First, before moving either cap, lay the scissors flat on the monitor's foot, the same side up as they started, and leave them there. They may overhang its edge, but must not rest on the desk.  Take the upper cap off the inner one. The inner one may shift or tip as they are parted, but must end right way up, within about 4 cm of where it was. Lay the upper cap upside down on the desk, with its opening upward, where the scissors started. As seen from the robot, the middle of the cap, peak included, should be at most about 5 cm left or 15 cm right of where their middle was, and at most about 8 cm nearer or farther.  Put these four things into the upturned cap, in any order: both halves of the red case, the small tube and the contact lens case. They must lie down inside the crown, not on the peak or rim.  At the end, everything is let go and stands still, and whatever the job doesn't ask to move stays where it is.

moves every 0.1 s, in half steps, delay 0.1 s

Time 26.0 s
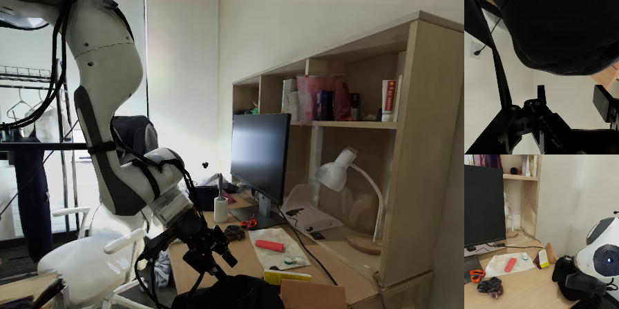C509 R500590369571564470539500592055e414448345

R556560484502498501500
R545564491
R527562500
R515560504
R508556506
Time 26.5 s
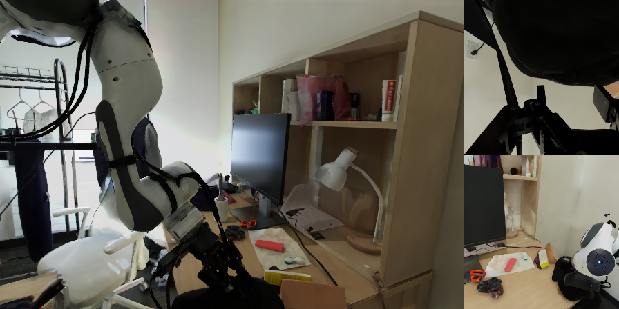C509 R508598366571563469539500592055e422454349

R504552507
R503538505e528522506
R501528504e523516501
R500520502501498504460
R500514502500498502460
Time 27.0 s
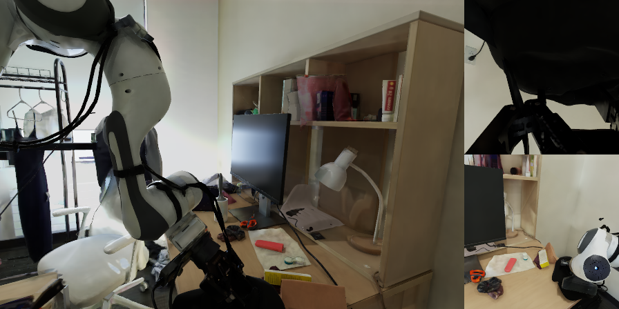C509 R509604367571564470539499592054e427457351

R498514500500498502460
R497514497499498502460
R497514497499500502469
R499510496499500502469
R500506500500500502469
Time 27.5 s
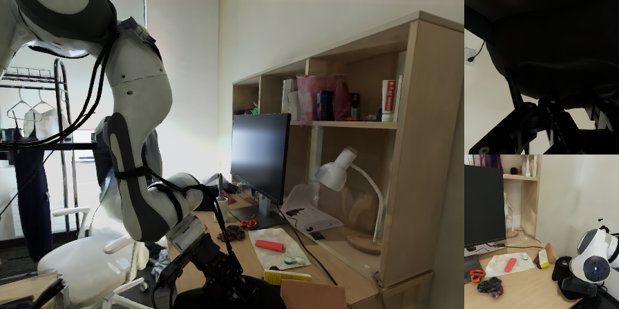C509 R509605367571564471538500592031e428458351

hold
hold
hold
hold
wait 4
R500474502
